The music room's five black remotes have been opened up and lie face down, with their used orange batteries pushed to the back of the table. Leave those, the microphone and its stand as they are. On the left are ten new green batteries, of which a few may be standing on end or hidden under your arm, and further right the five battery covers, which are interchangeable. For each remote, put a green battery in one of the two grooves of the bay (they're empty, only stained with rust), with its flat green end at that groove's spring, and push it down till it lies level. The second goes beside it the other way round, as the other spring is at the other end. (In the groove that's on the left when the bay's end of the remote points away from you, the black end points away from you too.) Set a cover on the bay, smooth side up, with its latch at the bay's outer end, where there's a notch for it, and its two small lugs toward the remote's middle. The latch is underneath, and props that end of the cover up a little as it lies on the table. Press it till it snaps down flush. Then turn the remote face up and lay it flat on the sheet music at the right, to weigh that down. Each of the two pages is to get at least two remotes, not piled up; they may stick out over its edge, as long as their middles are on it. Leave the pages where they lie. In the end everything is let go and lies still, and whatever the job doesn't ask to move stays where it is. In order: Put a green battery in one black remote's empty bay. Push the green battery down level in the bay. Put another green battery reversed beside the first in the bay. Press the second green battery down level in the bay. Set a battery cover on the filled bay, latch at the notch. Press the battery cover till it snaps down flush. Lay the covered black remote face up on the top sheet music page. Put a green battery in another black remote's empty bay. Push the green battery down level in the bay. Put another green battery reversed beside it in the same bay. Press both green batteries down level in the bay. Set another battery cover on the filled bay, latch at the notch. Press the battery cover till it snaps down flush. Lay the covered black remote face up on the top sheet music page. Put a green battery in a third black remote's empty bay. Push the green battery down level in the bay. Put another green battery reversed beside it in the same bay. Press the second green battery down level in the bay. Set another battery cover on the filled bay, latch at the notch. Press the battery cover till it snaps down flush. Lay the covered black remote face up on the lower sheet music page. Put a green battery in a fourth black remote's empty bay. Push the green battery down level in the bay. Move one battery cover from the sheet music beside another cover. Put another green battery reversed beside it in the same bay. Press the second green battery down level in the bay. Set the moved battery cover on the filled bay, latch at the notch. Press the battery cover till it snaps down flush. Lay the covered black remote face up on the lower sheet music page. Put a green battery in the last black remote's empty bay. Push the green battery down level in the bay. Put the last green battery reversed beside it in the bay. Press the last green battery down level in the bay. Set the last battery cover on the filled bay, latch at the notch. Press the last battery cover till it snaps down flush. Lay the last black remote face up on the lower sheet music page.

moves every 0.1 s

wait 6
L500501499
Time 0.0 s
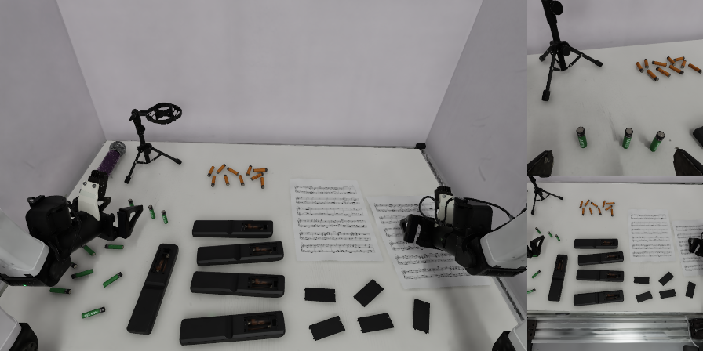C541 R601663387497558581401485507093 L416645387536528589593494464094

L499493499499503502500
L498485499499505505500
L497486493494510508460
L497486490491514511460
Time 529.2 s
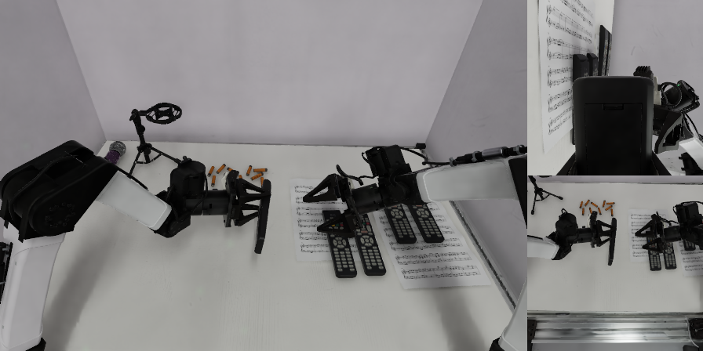C541 R526638373409540503460409510093 L502639385596516522514401509048

R481464503506498538500 L504479513509486482490
R477473500506497535500 L504479506509491487490
R473484497506496532500 L504479502509494490490
R465492495506496525500 L503479500508496492490
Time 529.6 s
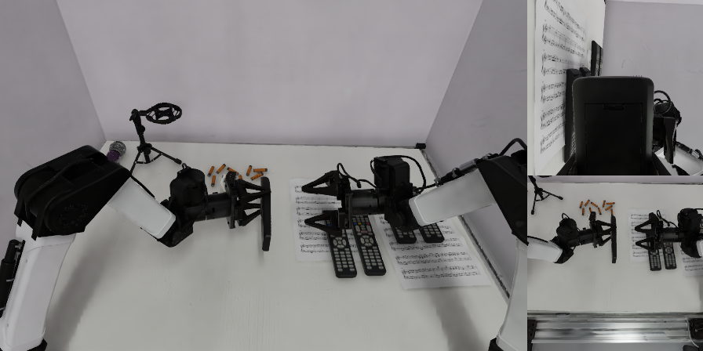C541 R521635376402516507485402510093 L503639387595509530508401507048

R459494492507496519500 L502480499507497493490
R460493491508496514500 L502482498506498493490
R474487497509499510500 L503483498506498493490
R481483505510501508500 L503482498506498493490
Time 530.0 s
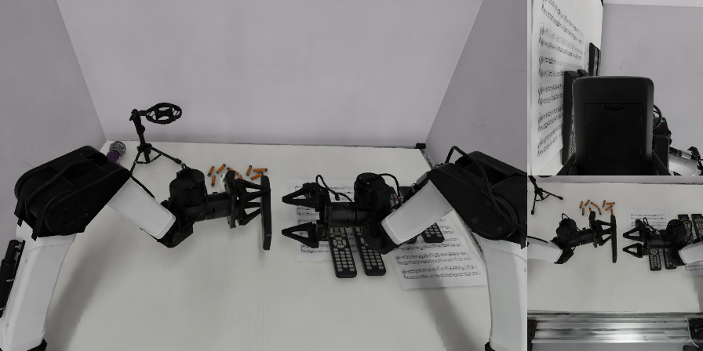C541 R510637371400506501495401509093 L503638388595508531506400506048

R484486508509502506500 L503483498506499494490
R483491506507501504500 L501486499505499495490
R484496503505500502500 L500489500505499496490
R484497502504500502500 L499491501504499497490
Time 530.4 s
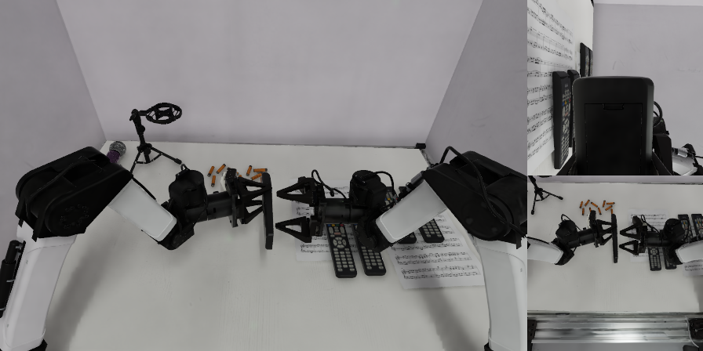C541 R506634372400503502497400505093 L503635387595503532502400503048

R486499503504500501500 L500494501
R488501503503500501500 L500498500
R488502502503500501500
R489501501503499501500
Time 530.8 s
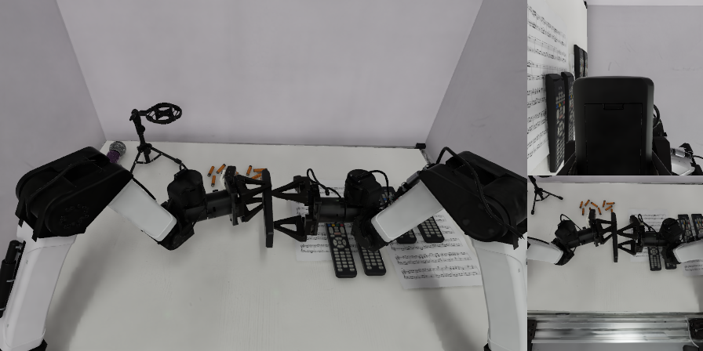C541 R503634372400503502497400504093 L503634387594501533501400501048

R491501501503499501500 L500502500
R493500502503500501500 L500502500
R495501502503500501500 L500502500
R495501502503500501500 L500503500
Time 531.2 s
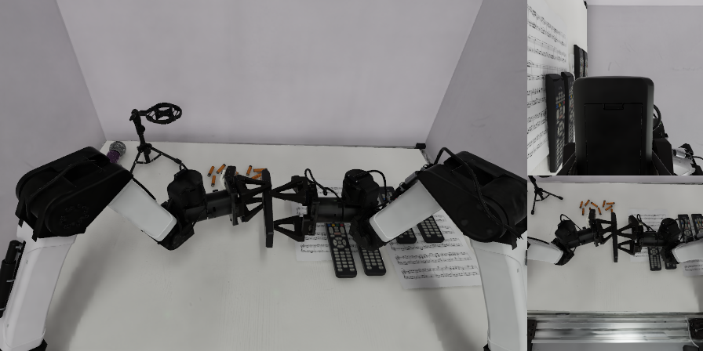C541 R502634372400503502497400504093 L503634387594501533501400501048

R495501501503500501500 L500503500
R495501501503500501500 L500502500
R496501501503500501500 L500502500
R498499501503500501500 L500502500
R499497501503500502500 L500502500
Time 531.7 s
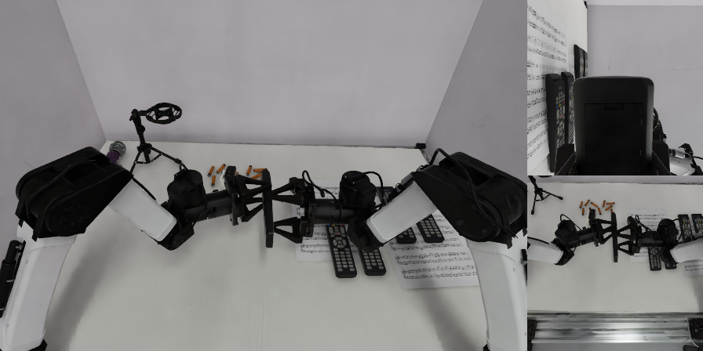C541 R501635372400503502497400504093 L503634387594501533501400501048

R500495501503500502500 L500502500
R500496501503500501500
R500498500
hold
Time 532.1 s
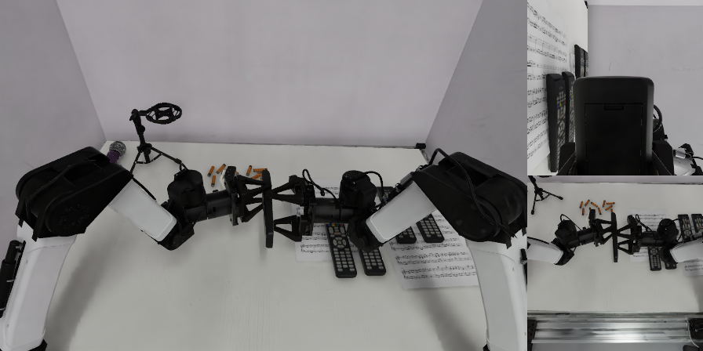C541 R501635373400502502498400501093 L503634387594501533501400501048

R501499500500500500460
R501499500500500500460
R501499500500500500460
R501499500500500500482
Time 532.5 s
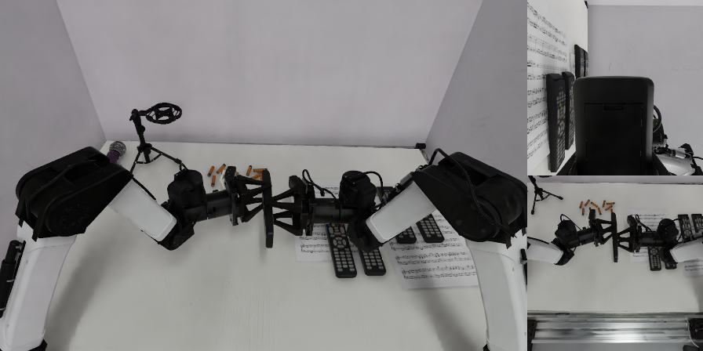C541 R501635373400502502498400501048 L503634387594501533501400501048

R500498500500500501488
R500498500500500501489
R500498500500500501489
R500498500
L500501500499500500532
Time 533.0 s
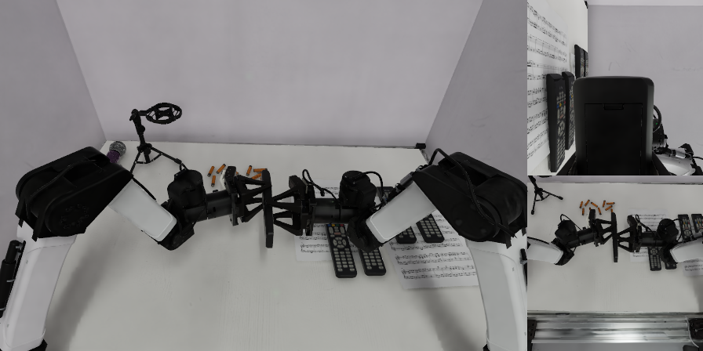C541 R501635373400502502498400501048 L503634387594501533501400501051

L500501500499500500532
L500501500499500500524
hold
hold
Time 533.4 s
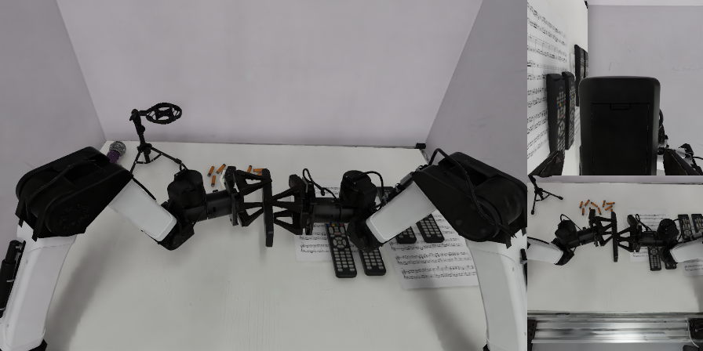C541 R501634373400501502499400501048 L503634387594501533501400501078

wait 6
L495491498501500499500
L489482496503500498500
R501495500501500499490 L475482492503501498500
R501489499502500500490 L463478490505501497500
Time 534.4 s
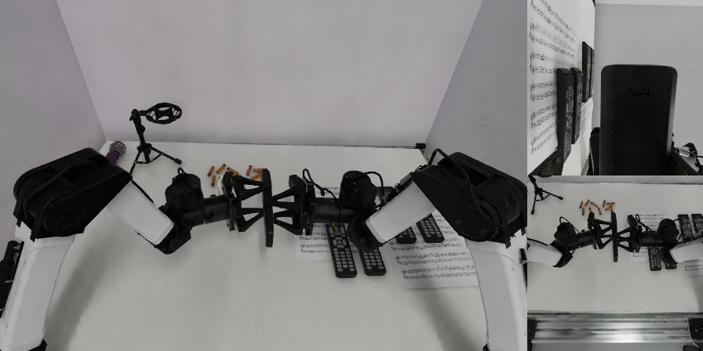C541 R501634373400501502499400501048 L501637384595504532503400504078

R502485499503500500490 L458472489506501496500
R504485499504500496490 L454474491507501495500
R506487499504500492490 L455479490507501496500
R508487499504500490490 L457483488506502496500
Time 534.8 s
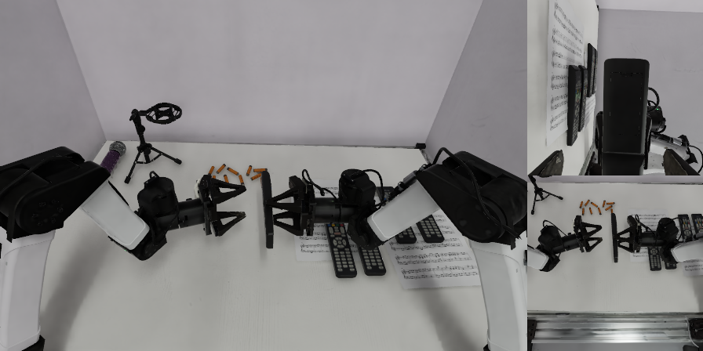C541 R501635372400506501494400502048 L487637382594505534504400506078

R511488499504500485490 L466486490505502497500
R514493499504500480490 L475485493506503497500
R517497501503501476490 L487481495506503496500
R520497501503501474490 L493480497507503496500
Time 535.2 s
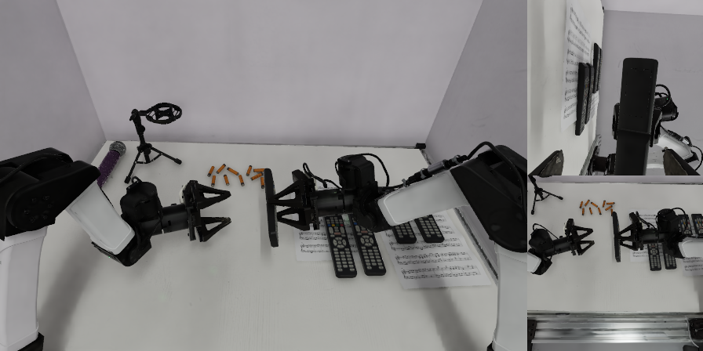C541 R504633373403522502478403499048 L480639380594506533504400507078

R522500498501500472490 L495479498507502496500
R524504495499500471490 L496480499506501497500
R525505493498500471490 L495481500506501497500
R527504490498500471490 L495482500505501497500
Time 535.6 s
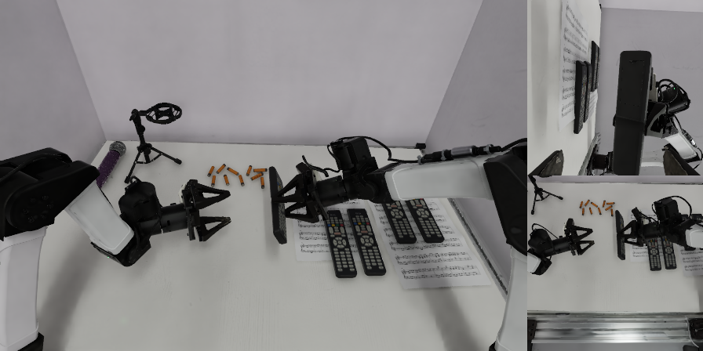C541 R508635375411546504454411498048 L480638379595505532503400505078

R528509489497499470490 L496483501505501497500
R528513489496499470490 L497488500504500498500
R527509489496499470490 L499495499
R528508489496499470490
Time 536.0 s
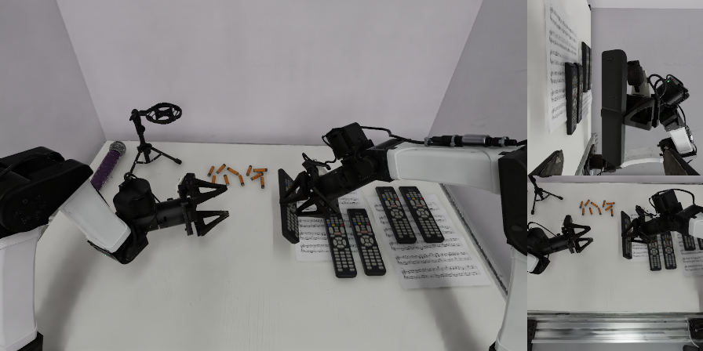C541 R514636376426567506433426499048 L479634379595501532501400501078

R526508487496498470490
R525510486495498470490
R526512486495499470490
R526512487495499471490
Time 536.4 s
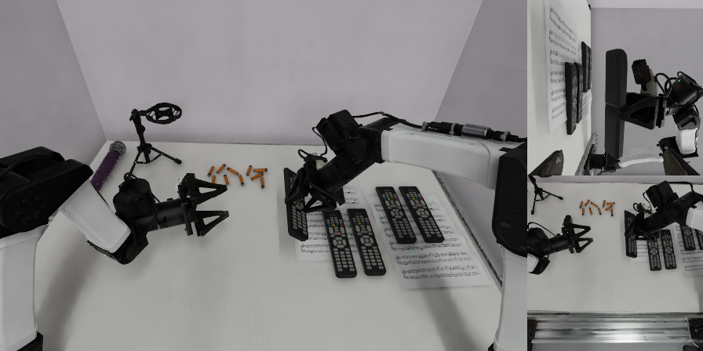C541 R518636377445583507417444499048 L479634379595501532501400501078

R527517489496499471490
R526521490497499471490
R526529490497499471490
R527533489497500471490
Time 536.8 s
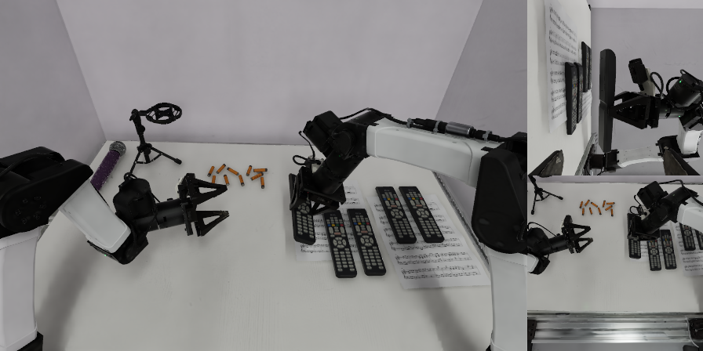C541 R522642377465593508406465499048 L479634379595501532501400501078

R527534490497500471490
R527533492498500472490
R522521493498500479490
R519518493499500482490
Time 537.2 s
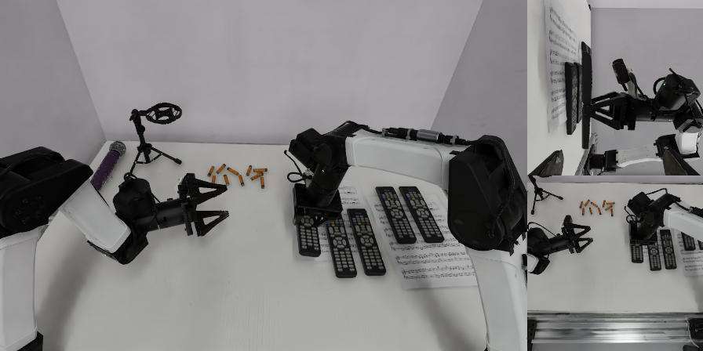C541 R526652377485599508401485499048 L479634379595501532501400501078

R517515493498500485490
R515515493499500486490
R513512492498500489490
R512511491497500491490
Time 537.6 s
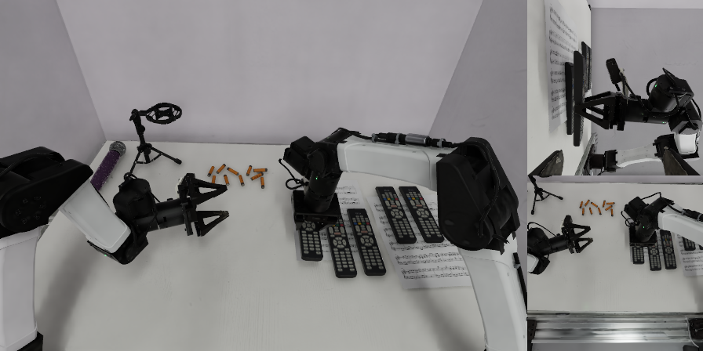C541 R527656377493599509400493498048 L479634379595501532501400501078

R511510491497500493490
R510511491497500494490
R510514490496500494490
R511516489496500494490
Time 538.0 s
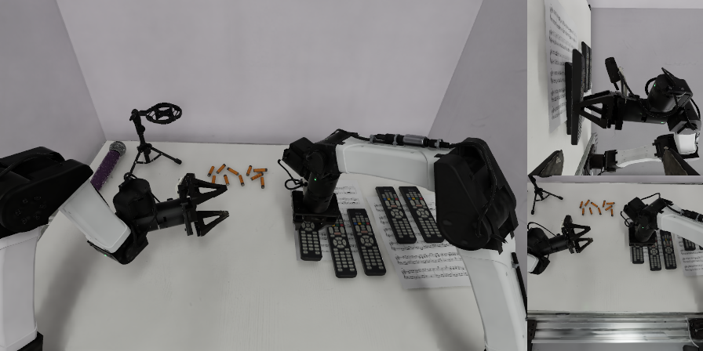C541 R527657378493599511400493498048 L479634379595501532501400501078

R512516487495500493490
R513516485494500493490
R513512486495500493490
R512510486495500493490
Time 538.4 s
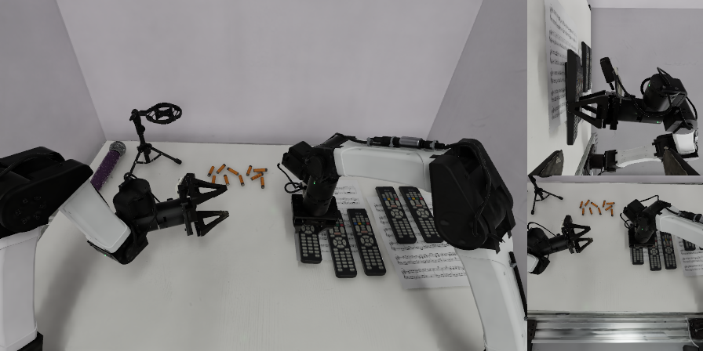C541 R527659378494599510400494498048 L479634379595501532501400501078

R512508487495500494490
R512507487495500494490
R512507487495500494490
R512507487495500494490
R512507487495500494490
R510505489496500495490
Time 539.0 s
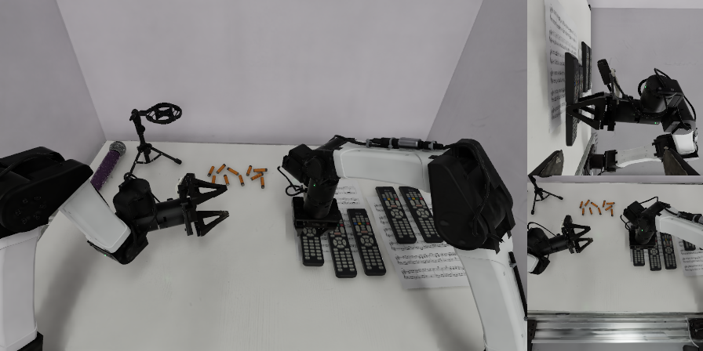C541 R529660376497600508400497498048 L479634379595501532501400501078

R507503492497500496490
R504501495
R502500498
hold
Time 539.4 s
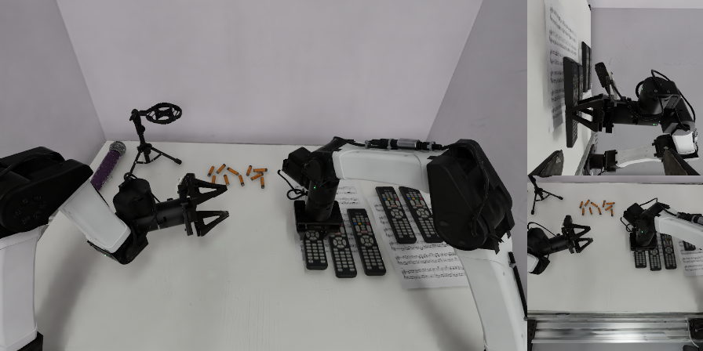C541 R530661375499600506400500497048 L479634379595501532501400501078

hold
R499501501
R499502501
R499506501
R499509501499500500490
R499511501
R498510502499500500490
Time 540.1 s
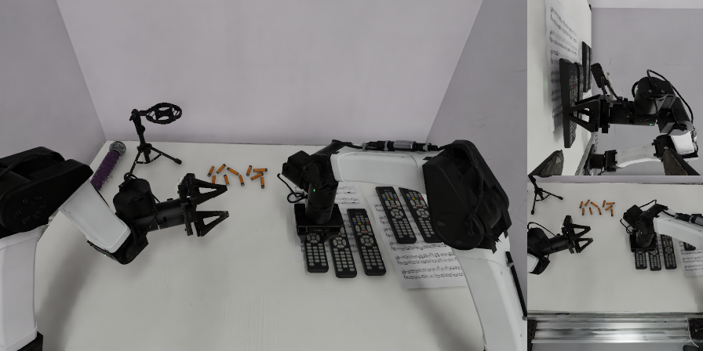C541 R531664374501600504400501497048 L479634379595501532501400501078

R497508503
R497507504500500501490
R496506504
R496504505
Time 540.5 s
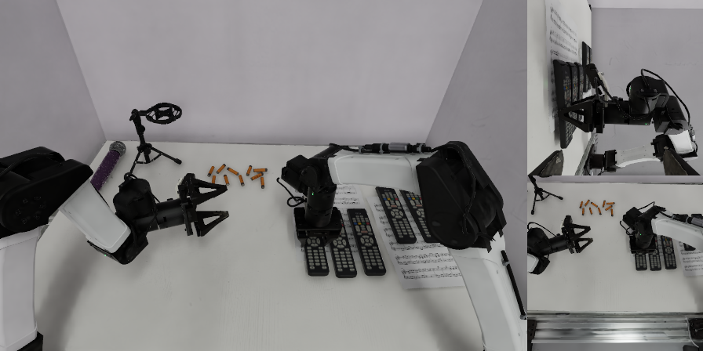C541 R531666373503600502400503497048 L479634379595501532501400501078

R496502505
R495502505
R495502505
R496502505
R496501505
R496501505
R497501503
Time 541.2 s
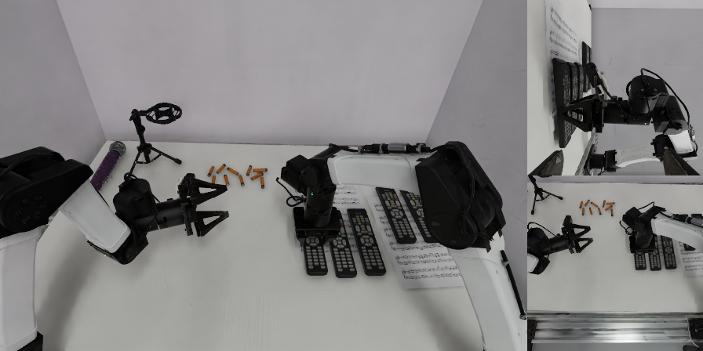C541 R531666374502600503400502497048 L479634379595501532501400501078

R498501502
R498500502
hold
hold
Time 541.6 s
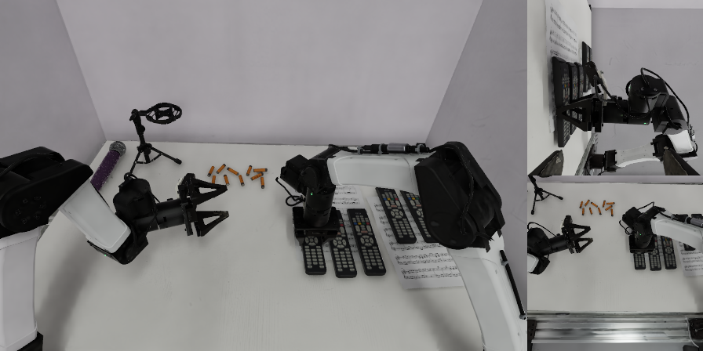C541 R530667375501600504400501497048 L479634379595501532501400501078

hold
R500499499499500500515
R500499499500500500515
R500499500500500500513
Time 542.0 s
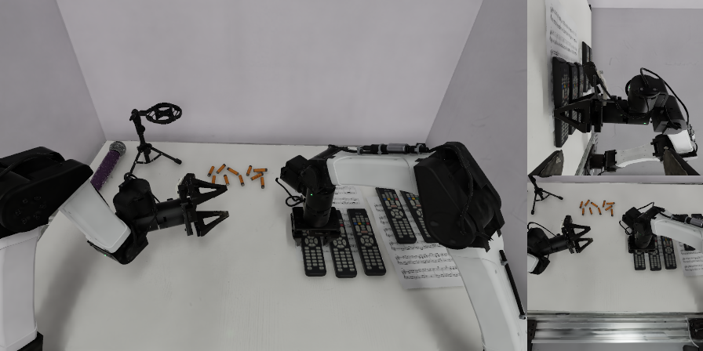C541 R530667375501600504400501497061 L479634379595501532501400501078

hold
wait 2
R497484503502500501500
R495469506504500503500
R496456504503501502500
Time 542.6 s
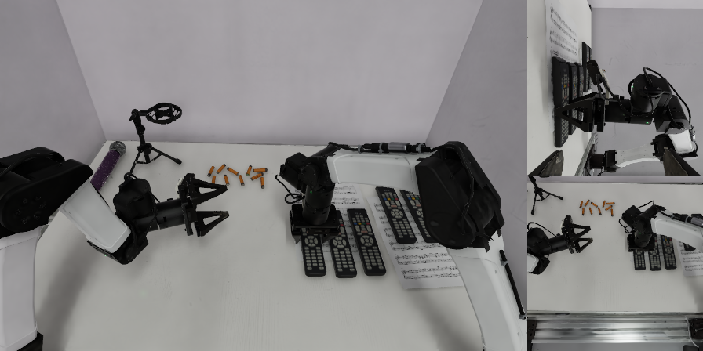C541 R529664376500600505400500497062 L479634379595501532501400501078

R500447500500501500500
R505449495
R508455490497500498500
R510471488497500497500
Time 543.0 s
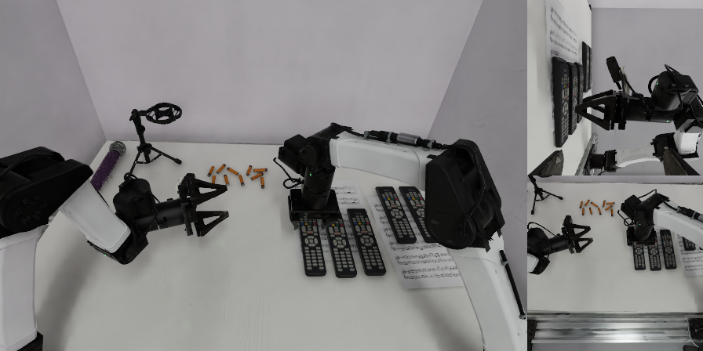C541 R528654377500600505400500497062 L479634379595501532501400501078

R509477490
R506481494
R503483496
R502484497
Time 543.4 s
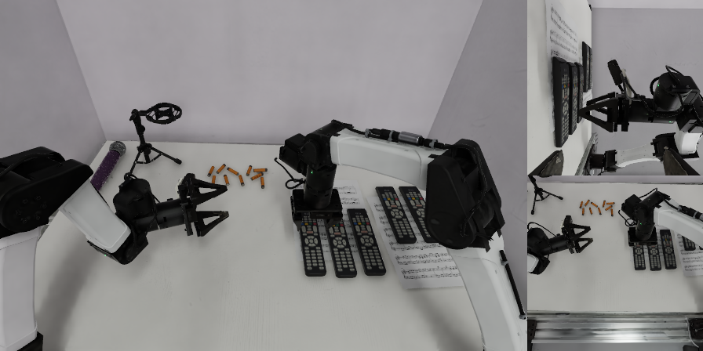C541 R530653375503600502400503497062 L479634379595501532501400501078

R501484498
R501484499
R500485500
R499489500
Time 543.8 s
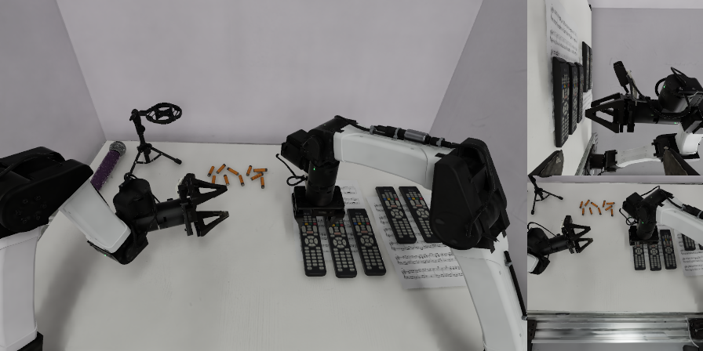C541 R530649375502600504400502497062 L479634379595501532501400501078

R499496501
hold
R500505500
R500505500
R500505500
R500504500
R500504500
R500504500
R500504500
R500504500
R500504500
R500504500
R500504500
R500504499
R500504499
R501504499
R501504499
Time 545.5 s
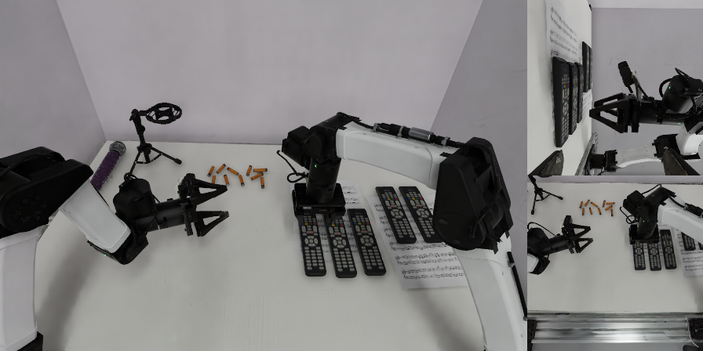C541 R530648375501600504400501497062 L479634379595501532501400501078

R501503499
R501502499
hold
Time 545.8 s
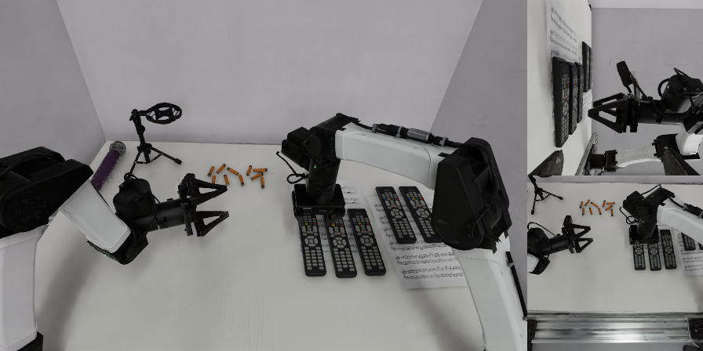C541 R530649375501600504400501497062 L479634379595501532501400501078

done
